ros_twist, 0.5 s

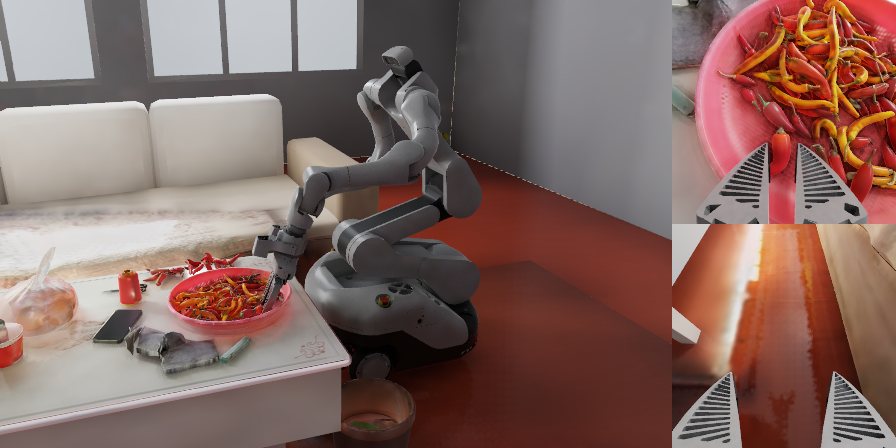R 435 -228 -185, 51 0 -86, 2 -100 2, 119. L 606 407 25, 37 -6 -93, -15 -99 0, 35. Base. Camera 948 1907 836, -33 -88 -34, -94 35 0

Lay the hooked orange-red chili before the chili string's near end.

right_twist: {linear: {x: 0.001, y: 0.000, z: 0.001}, angular: {x: 0.00, y: 0.00, z: 0.00}}
right_gripper: {position: 0.119}
left_twist: {linear: {x: 0.005, y: -0.002, z: -0.006}, angular: {x: 0.00, y: -0.01, z: -0.01}}
left_gripper: {position: 0.025}
cmd_vel: {linear: {x: 0.000, y: 0.000}, angular: {z: 0.000}}
